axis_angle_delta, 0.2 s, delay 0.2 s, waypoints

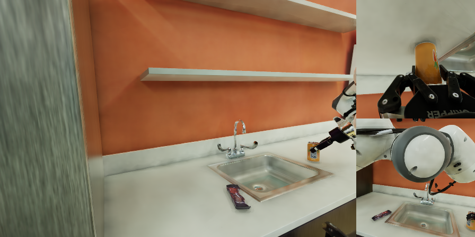R 541 -581 65, 65 28 -71, -37 93 3, 57. Camera -54 463 398, 92 -36 -14, -37 -93 -3

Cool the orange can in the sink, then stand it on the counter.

position: 0.2 -1.0 -0.1; rotation: -0.16 -0.93 -0.34 2.6; gripper: 1.6
